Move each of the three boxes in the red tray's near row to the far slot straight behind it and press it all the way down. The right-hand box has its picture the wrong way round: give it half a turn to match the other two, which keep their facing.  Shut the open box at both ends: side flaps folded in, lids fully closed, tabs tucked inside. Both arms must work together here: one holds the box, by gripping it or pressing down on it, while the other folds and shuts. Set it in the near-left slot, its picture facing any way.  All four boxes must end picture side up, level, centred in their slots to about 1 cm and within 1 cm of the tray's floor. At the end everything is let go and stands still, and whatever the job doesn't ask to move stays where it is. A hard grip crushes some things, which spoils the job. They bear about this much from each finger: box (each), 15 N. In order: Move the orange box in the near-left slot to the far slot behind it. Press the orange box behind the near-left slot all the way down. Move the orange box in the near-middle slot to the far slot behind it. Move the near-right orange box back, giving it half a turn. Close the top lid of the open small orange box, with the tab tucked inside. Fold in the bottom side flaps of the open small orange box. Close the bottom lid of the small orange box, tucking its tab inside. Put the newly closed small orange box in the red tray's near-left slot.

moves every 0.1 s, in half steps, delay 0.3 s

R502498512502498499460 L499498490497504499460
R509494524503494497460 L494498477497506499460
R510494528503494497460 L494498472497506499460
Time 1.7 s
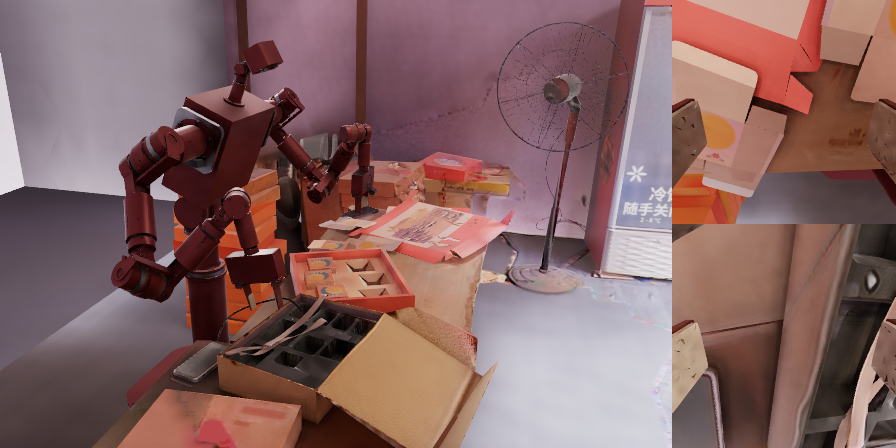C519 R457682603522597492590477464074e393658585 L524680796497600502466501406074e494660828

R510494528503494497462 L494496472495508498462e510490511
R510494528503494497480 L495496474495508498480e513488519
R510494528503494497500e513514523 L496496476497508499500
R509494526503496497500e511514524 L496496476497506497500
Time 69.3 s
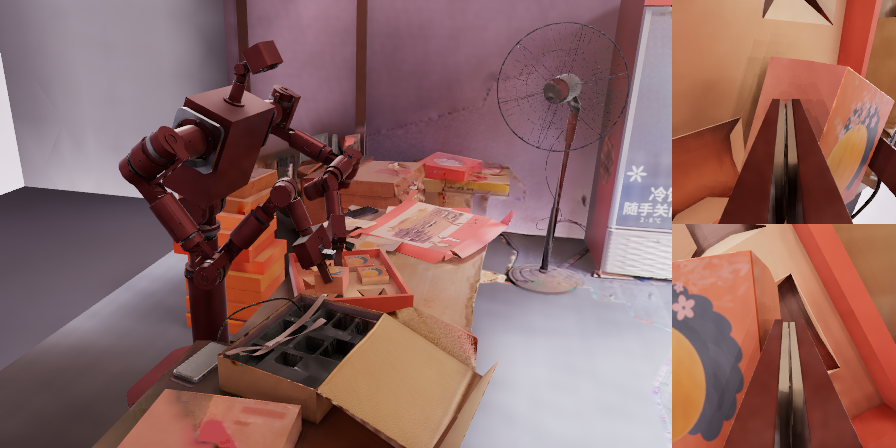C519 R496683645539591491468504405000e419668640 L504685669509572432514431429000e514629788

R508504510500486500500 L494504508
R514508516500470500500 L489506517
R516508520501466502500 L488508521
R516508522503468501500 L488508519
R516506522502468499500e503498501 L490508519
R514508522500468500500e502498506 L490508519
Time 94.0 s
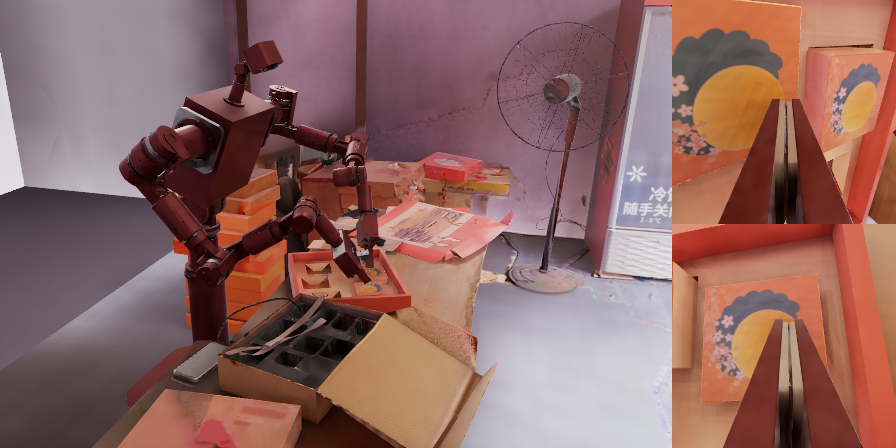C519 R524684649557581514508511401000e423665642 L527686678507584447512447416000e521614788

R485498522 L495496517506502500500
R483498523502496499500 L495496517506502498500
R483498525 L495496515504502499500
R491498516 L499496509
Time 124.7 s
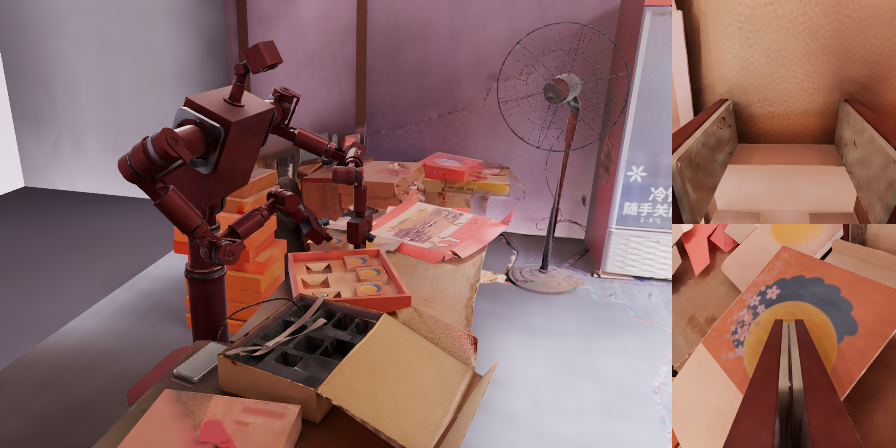C519 R496692751559566546532532411000e412668664 L522706744501600500462500407045e520629815

L496486501
L496490501
L496492501
L496492501
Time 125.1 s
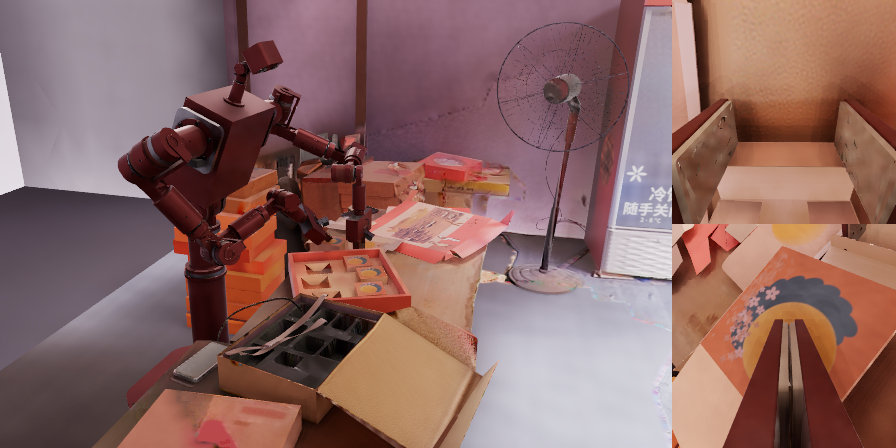C519 R496692752559566546533532411000e412668664 L521704745501600500463500407045e520630816

L494492502
L494492502
L494494502
L496494501
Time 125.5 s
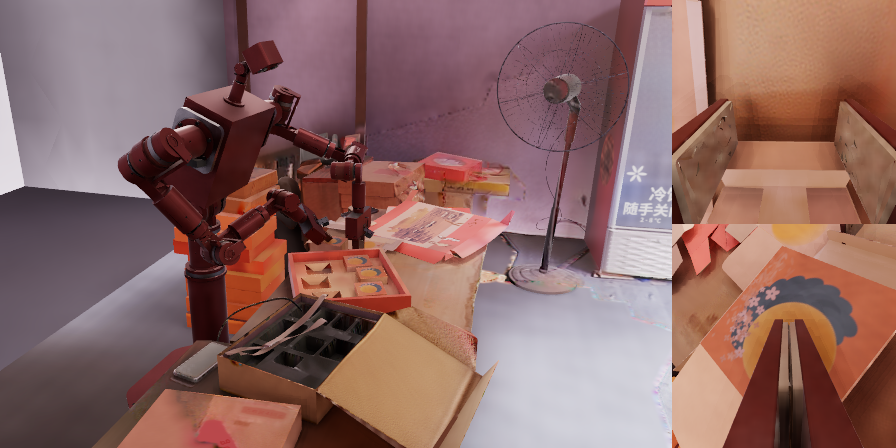C519 R496692752559566546533532411000e412668664 L520702745501600500463500407045e521629816

L496494501
L496496501
L496496499
L496498501
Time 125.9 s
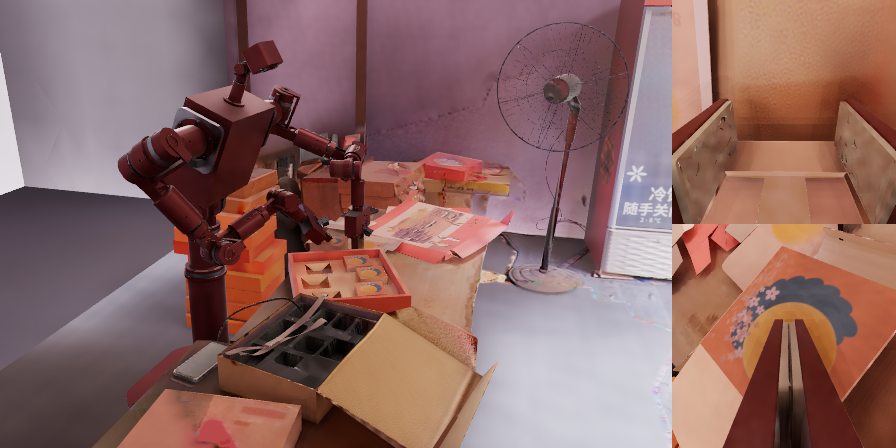C519 R496692752559566546533532411000e412668664 L520701745501600500463500407045e521628816

L496498501
L496496501
L494496502
L494498502
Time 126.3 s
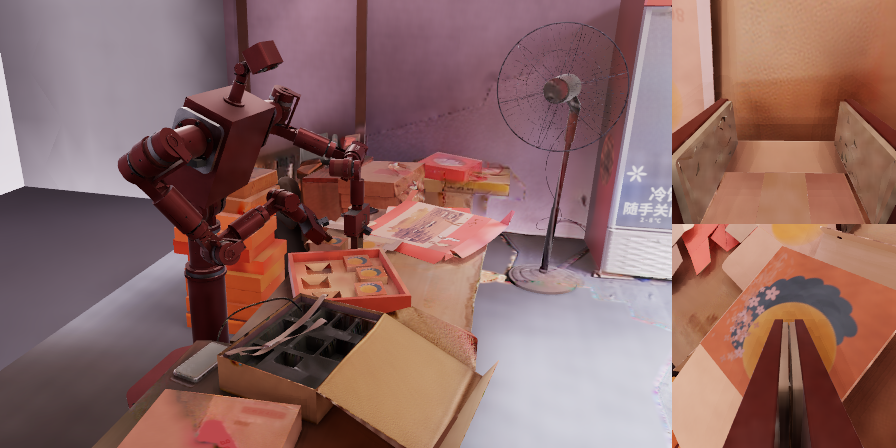C519 R496692752559566546533532411000e412668664 L519700745501600500463500407045e521628817

L496498501
L496496501
L494496502
L494498502
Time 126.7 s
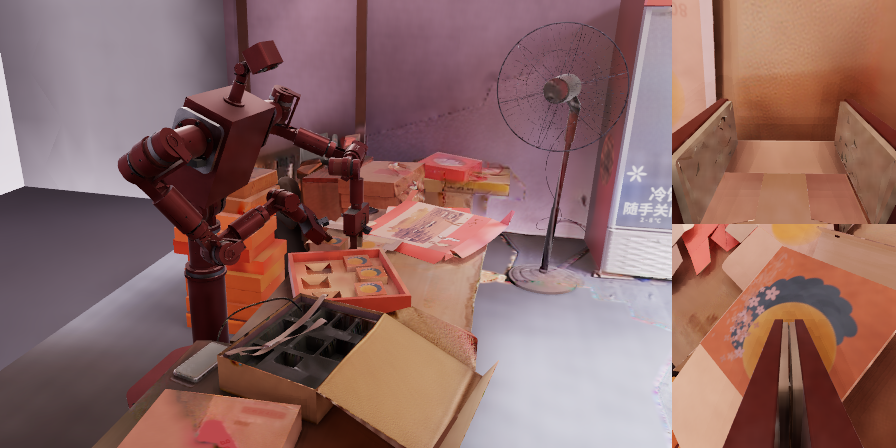C519 R496692752559566546533532411000e412668664 L519699745501600500463500407045e521628817

hold
hold
hold
hold
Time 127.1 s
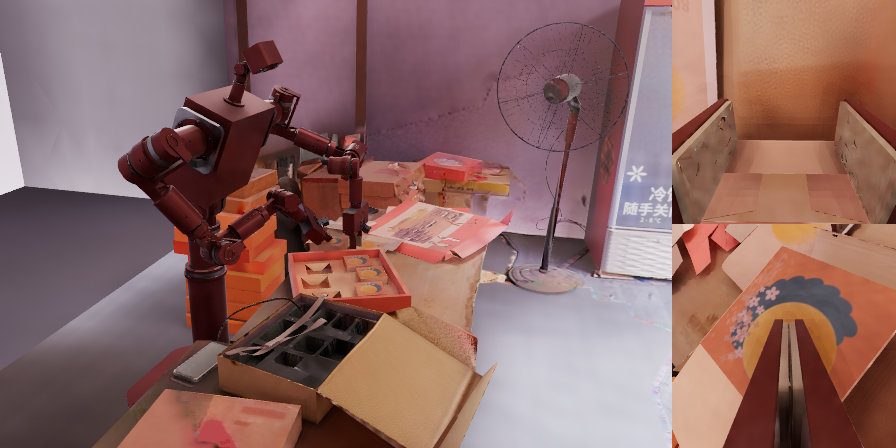C519 R496692752559566546533532411000e412668664 L518699746501600500463500407045e521628817

hold
R500500500 L509500495
L520500491
R500498500 L526498489
L521498493
L509510497
L503524497
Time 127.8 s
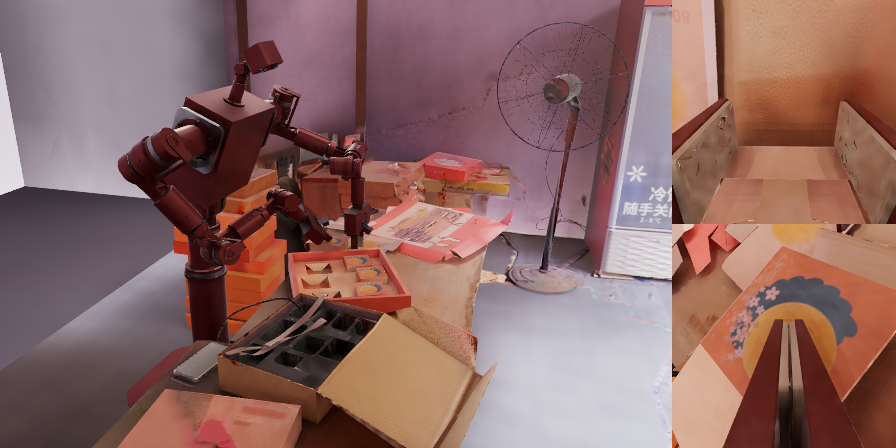C519 R496692752559567546533532411000e412668664 L520699745500600500463500407045e521628816

L502528499
L500520500
L489508504
L479502507
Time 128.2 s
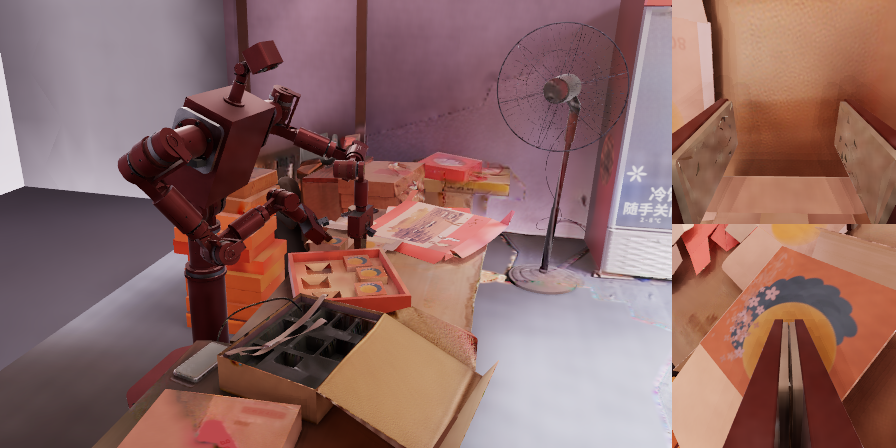C519 R495692751559567546532532411000e412668664 L522702744500600500463500407045e521628815

L479490507
L486482507
L487482505
L485484505
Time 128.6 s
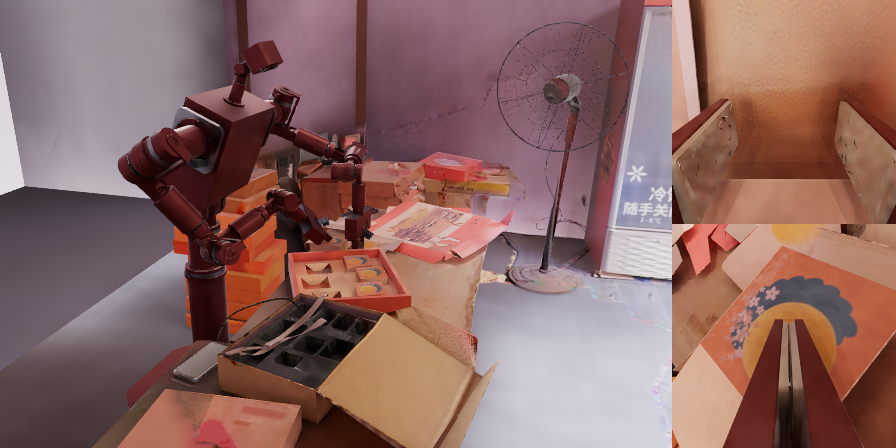C519 R495692751559567546532532411000e412668664 L519703745500600500462500407045e520629816

L483486506
L484488508
L482490509e494512506
L479492507e492514507
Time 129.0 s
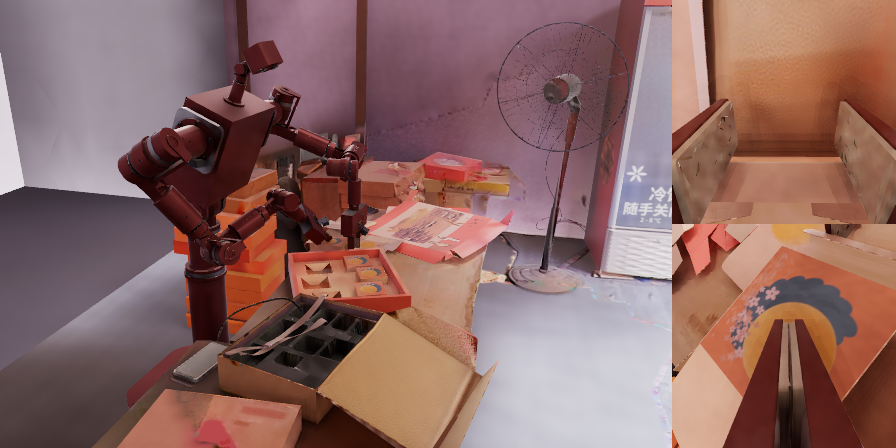C519 R495692751559567546532532411000e412668664 L516700746500600500462500407045e521629817

L479496507
L481496507
L487498505
L492500503
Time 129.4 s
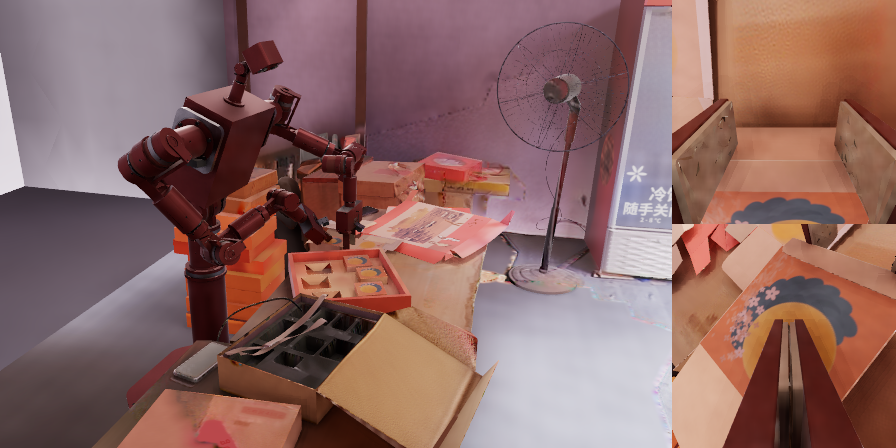C519 R495692751559567546532532411000e412668664 L512698748500600500462500407045e520630818

L497500503
hold
L508496506
L519492510
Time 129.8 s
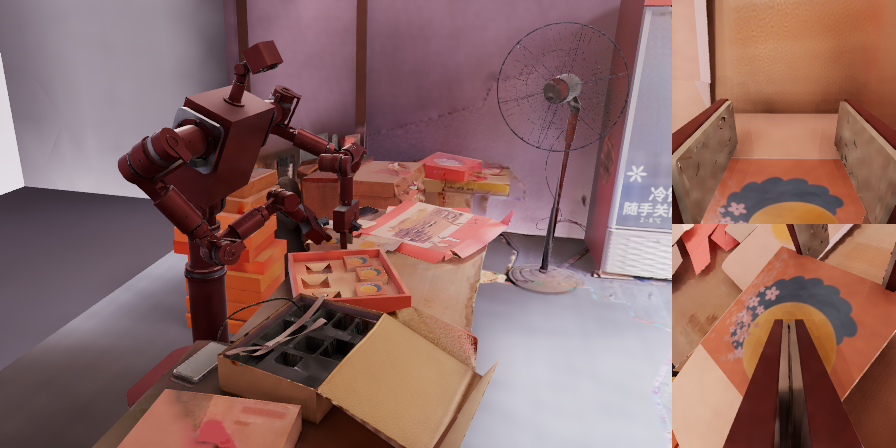C519 R495692751559567546532532411000e412668664 L510698749501600500463500407045e520631819

L524490513
L525490510e498502513
L522492509e498504511
L515494518498498494500
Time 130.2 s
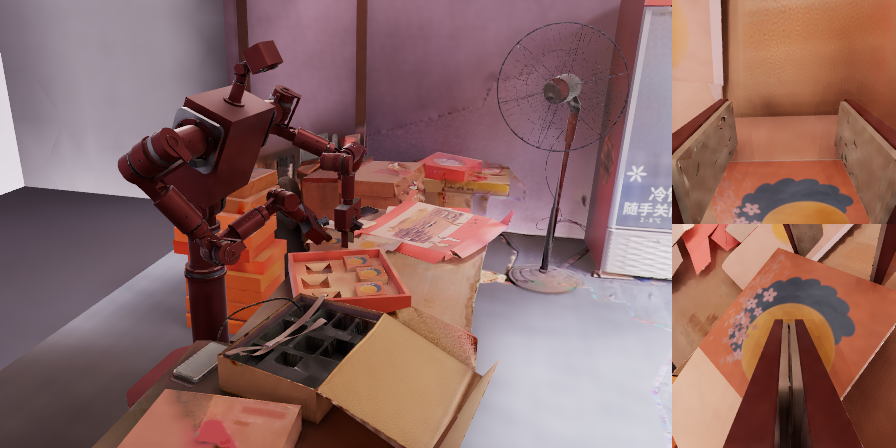C519 R495692752559567546533532411000e412668664 L512697750500600500462500407045e520630821

L513492523496500489500
L511494526496500489500
L511494526496500489500
L511494526494500489500
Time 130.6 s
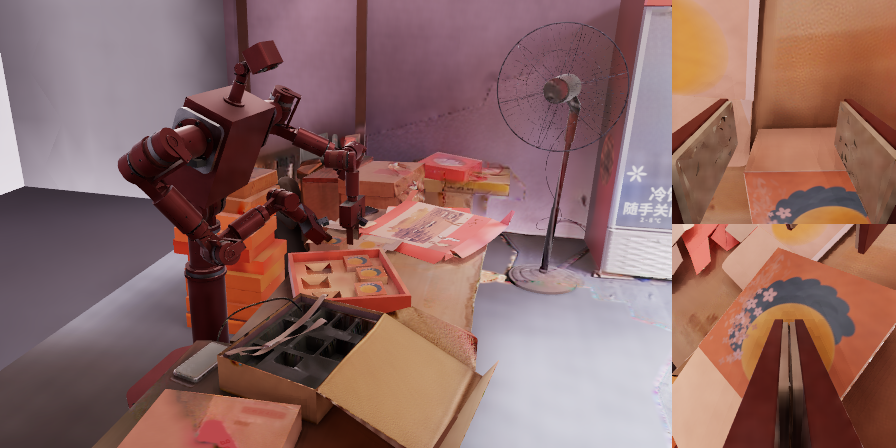C519 R495692752559567546533532411000e412668664 L516695753503600499462500407045e520630824

L511494526493500488500e481520536
L513496525495500485500e477526536
L515496524495500485500
L515496524495500485500
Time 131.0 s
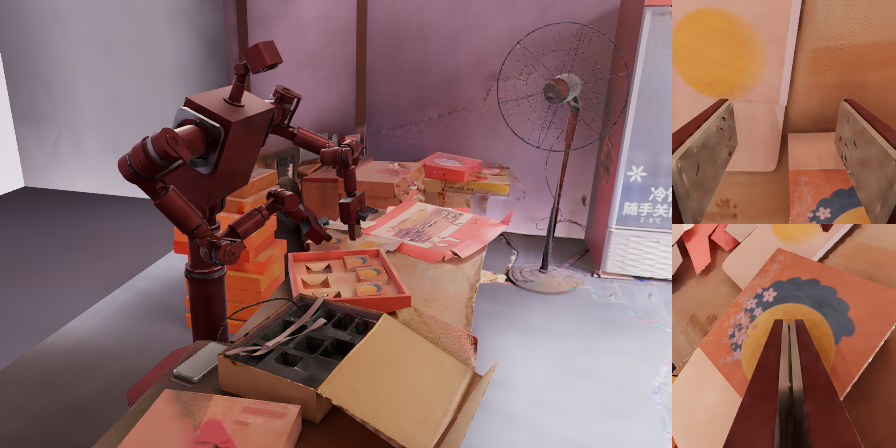C519 R495692752559567546532532411000e412668664 L518693759511599495462500407045e518631832

L515496524494500483500
L512496517495500487500e476522528
L511496519491500482500e442562529
L511498524488498472500
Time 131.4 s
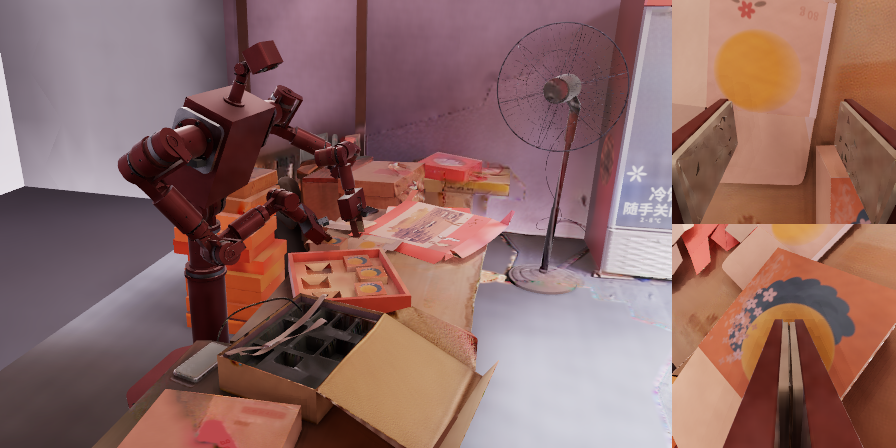C519 R495692752559567546532532411000e412668664 L522692764523597491462501407045e513636839

L503504520491498480500
L487510517491498480500e324626484
L489504517487500471500
L474516522485494471500
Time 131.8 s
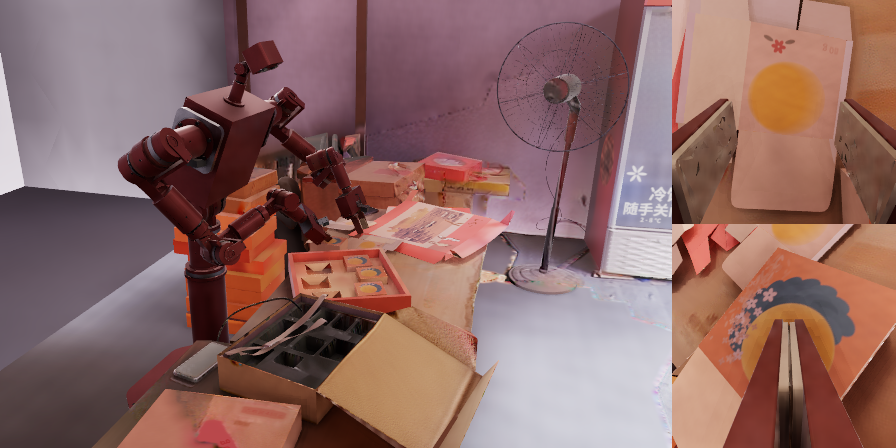C519 R495692752559567546532532411000e412668664 L525691767538591485462501408045e496651844

L473516520485496469500
L481512511491500482500
L481512511494498483500e448478557
L483510511491500474500e446464579
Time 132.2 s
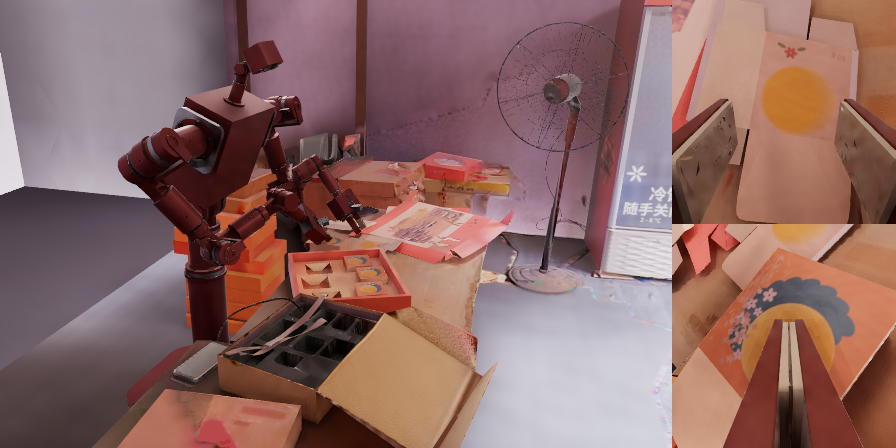C519 R495692752559567546532532411000e412668664 L523691770558578476462500408045e456670843

L481514511494502477500
L479510512493500481500
L476508511493502481500
L472510512493502479500
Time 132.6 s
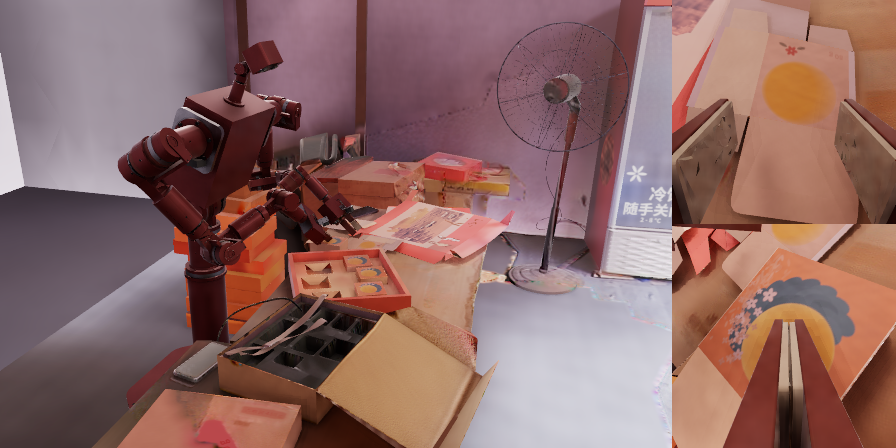C519 R495692752559567546532532411000e412668664 L520693772570566472462500407045e437666853

L480506509495500485500
L479506507498502488500
L477504508495502487500
L472506510496502489500e455476510
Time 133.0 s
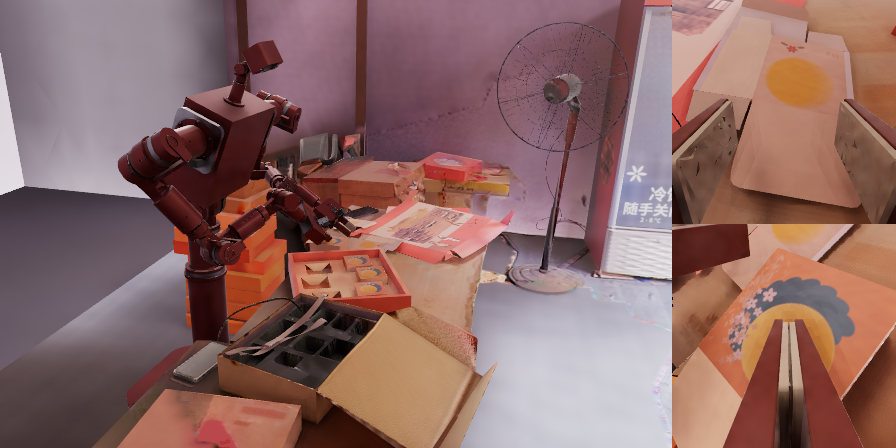C519 R495692752559567546532532411000e412668664 L515695774578554468462499407045e425659861

L474506509498500488500e458478507
L472506510497500486500
L479504507496500489500
L479504506499502492500
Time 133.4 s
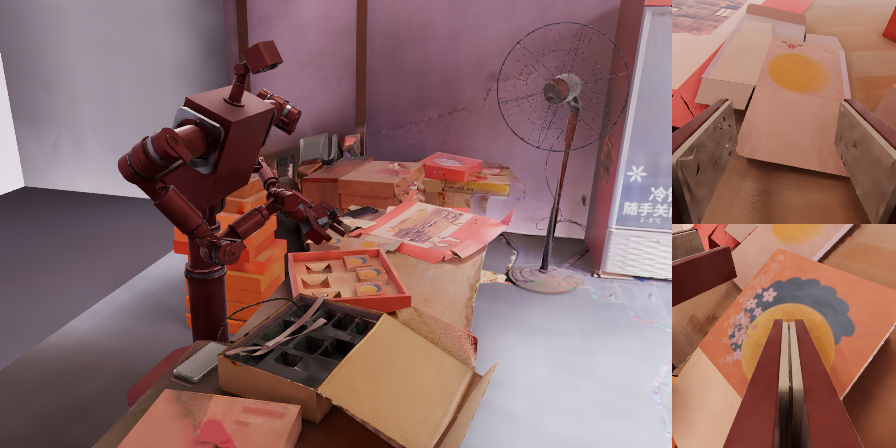C519 R495692752559567546532532411000e412668664 L510696776582545466462500407045e418655864

L474502505497502492500
L473502508497500491500
L473502508499500490500
L480502503500500494500
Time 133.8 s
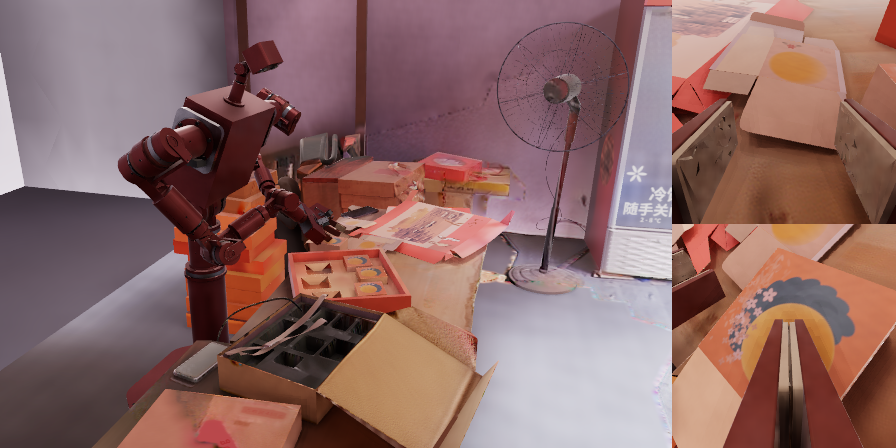C519 R495692752559567546532532411000e412668664 L506696778586538465462500407045e415652867

L480502503498500494500
L475500507497500492500
L473502508499502492500
L472502506497502492500
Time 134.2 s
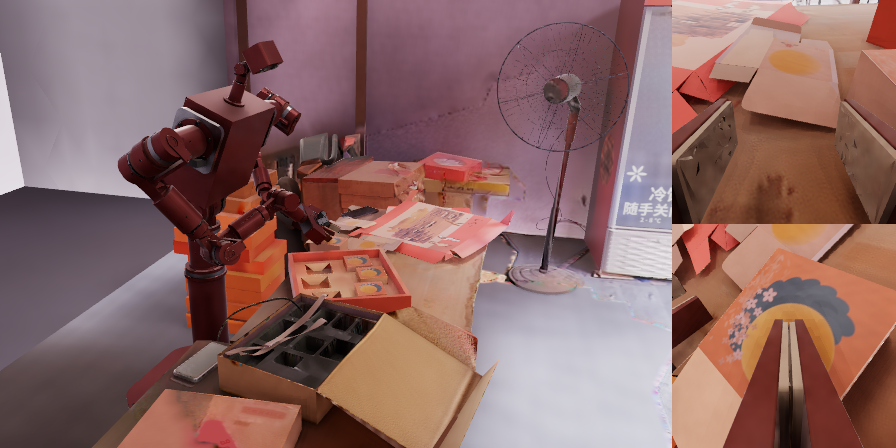C519 R495692752559567546532532411000e412668664 L501697779588532465463500407045e415650869

L480502503498500494500
L479502501
L474500499
L472500499
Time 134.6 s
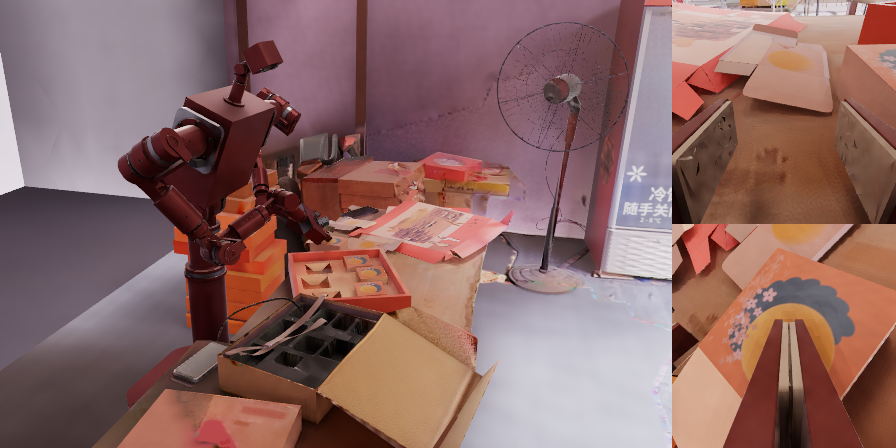C519 R495692751559567546532532411000e412668664 L496697780589527464462500407045e415648870

L472502499
L472502499
L470500498
L470500500
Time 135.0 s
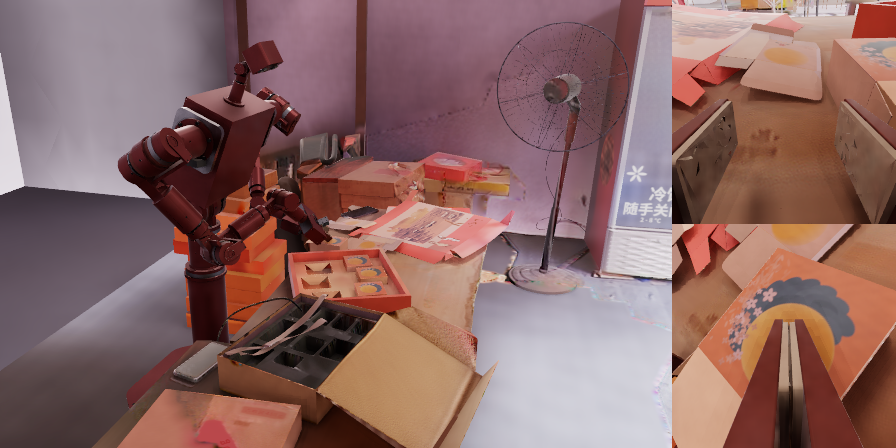C519 R495692751559567546532532411000e412668664 L490697781589526464462500407045e413647870

L472502499e501498502
L483502500e504500501
L485500495
L483500489
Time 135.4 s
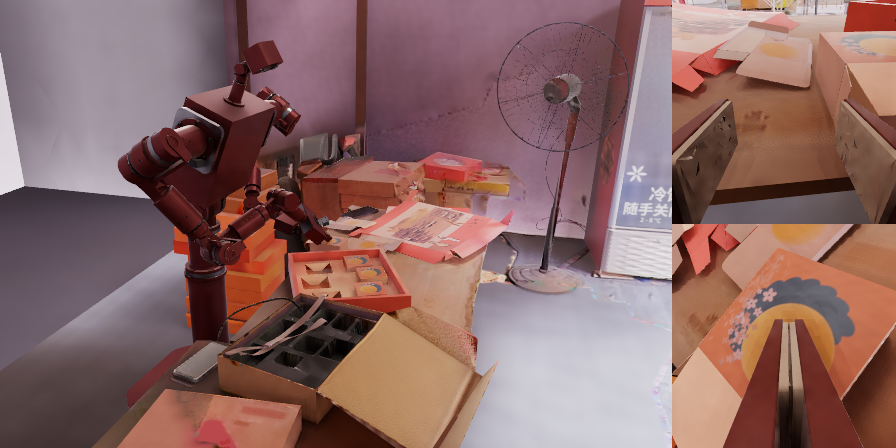C519 R495692751559567546532532411000e412668664 L484697780589526464462500407045e411646870

L483500489
L483500489
L484500491
L487500492
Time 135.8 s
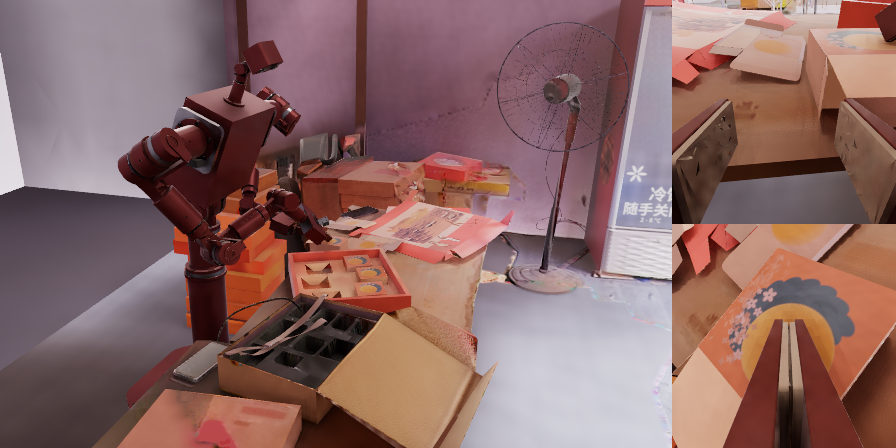C519 R495692751559567546532532411000e412668664 L481698779589526464462500407045e410646869

L487500492
L488500491
L491500493
L492500494
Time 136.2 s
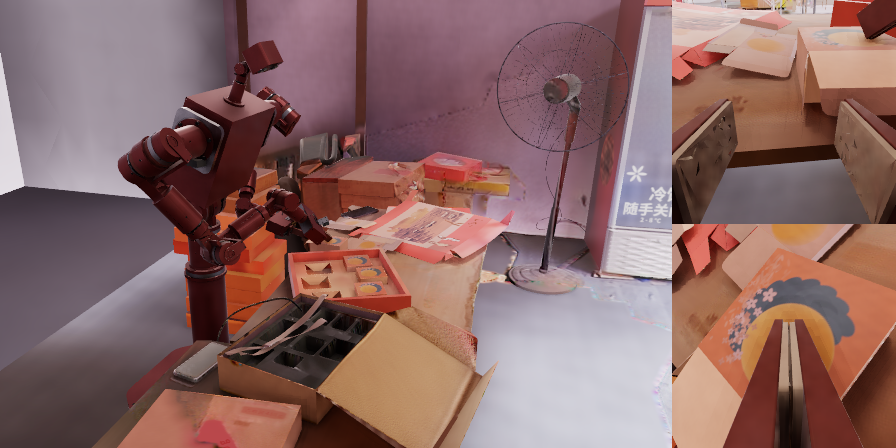C519 R495692751559567546532532411000e412668664 L478698777589526464462500407045e408647867

L492500496
L494500496
L496500495
L496500495
